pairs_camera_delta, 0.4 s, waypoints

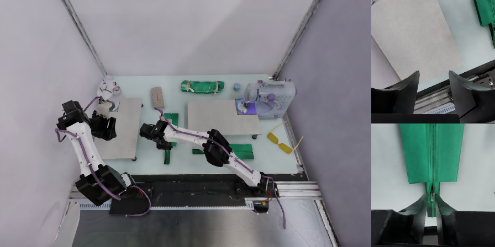R -102 128 994, 6 17 98, 100 2 -7, 16. L -351 40 853, 26 -1 97, 91 34 -24, 54. Camera 958, -2 -51 -86

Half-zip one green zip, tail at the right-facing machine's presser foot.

R: position x=+0 y=+7 z=+7 rotation rx=+0.1 ry=-0.3 rz=+0.3 grip=+1 | L: position x=+0 y=+0 z=+0 grip=-1
